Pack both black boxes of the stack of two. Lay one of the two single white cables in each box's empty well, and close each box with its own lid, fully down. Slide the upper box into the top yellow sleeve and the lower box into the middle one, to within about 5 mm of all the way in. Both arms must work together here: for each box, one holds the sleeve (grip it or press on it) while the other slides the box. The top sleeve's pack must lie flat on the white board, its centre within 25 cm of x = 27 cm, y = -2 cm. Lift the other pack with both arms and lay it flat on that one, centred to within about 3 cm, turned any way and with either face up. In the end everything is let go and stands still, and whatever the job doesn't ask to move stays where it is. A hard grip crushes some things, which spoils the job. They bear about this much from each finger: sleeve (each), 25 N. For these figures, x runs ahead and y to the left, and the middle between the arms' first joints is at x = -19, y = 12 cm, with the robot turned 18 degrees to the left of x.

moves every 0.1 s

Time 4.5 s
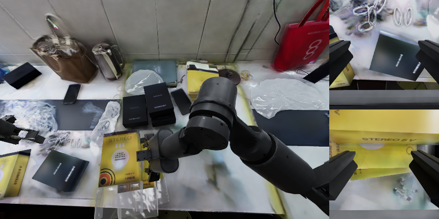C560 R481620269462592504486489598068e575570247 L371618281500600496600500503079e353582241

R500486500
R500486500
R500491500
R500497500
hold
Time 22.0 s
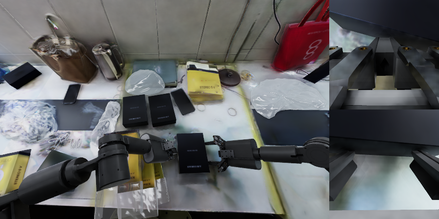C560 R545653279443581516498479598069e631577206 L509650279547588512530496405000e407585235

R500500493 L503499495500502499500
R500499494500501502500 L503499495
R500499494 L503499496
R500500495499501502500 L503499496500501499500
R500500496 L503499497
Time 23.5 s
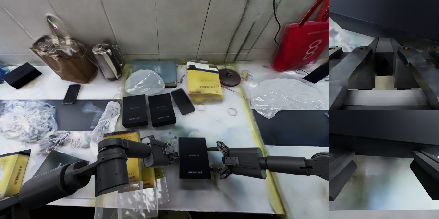C560 R545653273438577517501479598069e635575199 L510650275549587509526496403000e407587233

R499499497500499501500 L502498497
R499499498500499502500 L501499497
R498500498 L501499498
R498500497 L502499498
R499499498 L502499498
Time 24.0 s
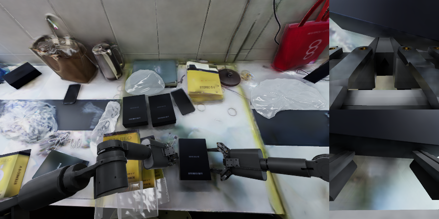C560 R545653272437576517501479598069e635575198 L510650274549587509526496403000e407588233

L502499499
hold
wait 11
R499494500 L501493499
R499488499 L502487499500500498500
R499485499 L502485499
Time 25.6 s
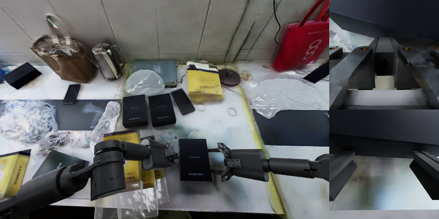C560 R545651271437576517501480598069e636574198 L510648273549587509526495403000e407588233

R499485499 L501485499500500498500
R499485499 L502485498
R499487500 L502488499500500498500
R499488502493500501500 L502488502
R498488503486500501500 L502487504
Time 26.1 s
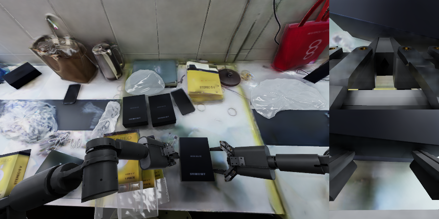C560 R546644271437577511501487599069e637572201 L510641273551585509525495403000e406587234

R498492509490500501500 L501493509
R498498513495499501500 L501500512
R497502514496500500500 L501502513
R497502514496500500500 L501502514
R498502513496500501500 L502502514
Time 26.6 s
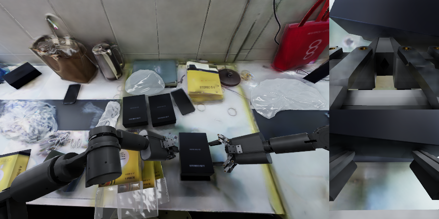C560 R546645277436577502502498600069e630574212 L510642280551585509526494404000e407584237

R498502514497500501500 L502501513
R498504513496500500500 L502503513502500499500e497493508
R498505513496500500500 L502505513504500499500e495496506
R497505513496500501500 L501506512504500500500
R497505512495500501500 L501505512504500500500
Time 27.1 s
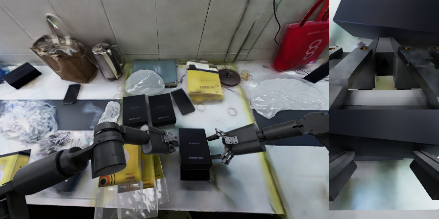C560 R546648283436577496502506600069e623576219 L510644287551585513526499403000e406582239

R497503508497500500500 L501503508
R504500504 L495501503
R510499501 L490499501
R512500501 L489499500
R512501501 L488501500
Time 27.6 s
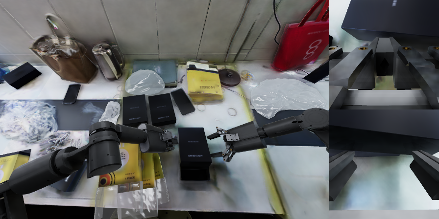C560 R548648285436576495501507600069e621575222 L509642288553583515525501403000e404583240

R508500500 L492501500
R503500500 L498496500500500500540
L500493500500500500540
L500492500500500500540
L500492500500500500540
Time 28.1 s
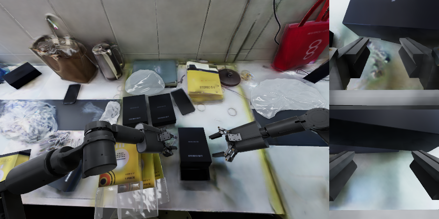C560 R550648285436576495501507600069e622575221 L507641287553584514524501403046e402583240

L501493500500499500530
L501494500500499500520
L500495500500500500506
L500495500
L500495500
